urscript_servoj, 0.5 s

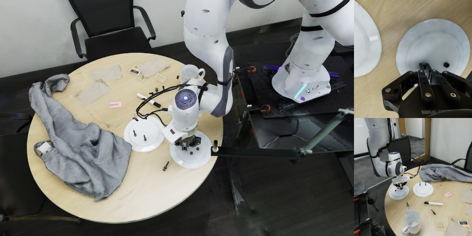R joints -1 52 6 -125 -50 175 -21, 446 120 26, -2 1 -100, -96 29 2, 12. Camera 546 524 925, -9 -53 -85, -99 16 0
servoj([-0.0107, 0.9078, 0.1088, -2.1809, -0.8771, 3.0541, -0.3651])
rq_move(222)

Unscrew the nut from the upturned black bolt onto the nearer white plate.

servoj([0.0289, 0.8924, 0.0839, -2.1879, -0.8493, 3.0554, -0.3438])
rq_move(255)
